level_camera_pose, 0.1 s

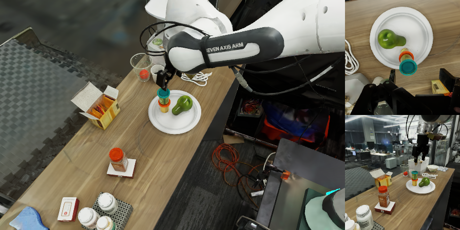R -3 644 569, -10 99 5, -62 -2 -78, 74. Camera 851, 0 83 56, 100 0 0
R499661392490599505438498422074

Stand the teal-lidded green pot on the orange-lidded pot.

R501661392491599507438500422074
